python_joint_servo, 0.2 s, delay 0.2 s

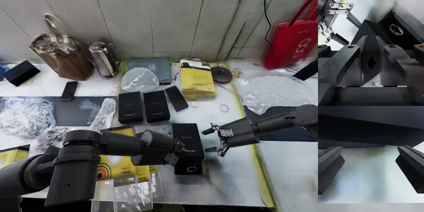R joints -53 47 52 -65 93 84 -87, 430 -296 46, -7 64 -77, 100 2 -7, 69. L joints -121 -111 160 -84 -27 72 53, 362 -171 155, 7 -65 -76, -73 49 -48, 0. Camera 288 -99 635, 49 4 -87, 4 -100 -3
right.servo_j([-0.928, 0.826, 0.913, -1.138, 1.631, 1.462, -1.516])
right.gripper.move(0.069)
left.servo_j([-2.120, -1.944, 2.788, -1.460, -0.479, 1.255, 0.917])
left.gripper.move(0.000)

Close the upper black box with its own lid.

right.gripper.move(0.070)
left.servo_j([-2.137, -1.923, 2.757, -1.408, -0.462, 1.263, 0.520])
